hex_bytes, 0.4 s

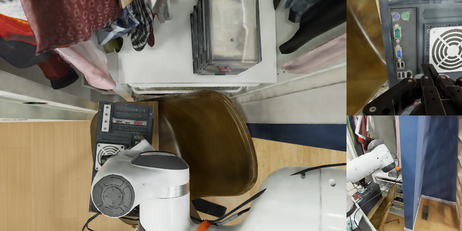R -72 766 -110, -3 100 3, -99 -3 13, 6. Camera 731, 8 100 2, 100 -8 0

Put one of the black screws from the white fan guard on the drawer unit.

4B45FF536859714843FFE
